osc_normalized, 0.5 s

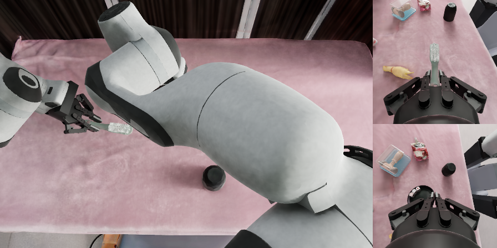R 536 7 184, -24 -26 -93, -96 20 19, 4. L 557 258 99, -11 -52 -85, -99 16 2, 22. Camera 224 -40 862, 39 1 -92, -3 -100 -2

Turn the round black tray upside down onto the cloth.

[-0.018, -0.055, 0.095, 0.110, 0.012, -0.011, 1.00, 0.047, -0.337, -0.050, -0.024, 0.006, 0.075, 1.00]
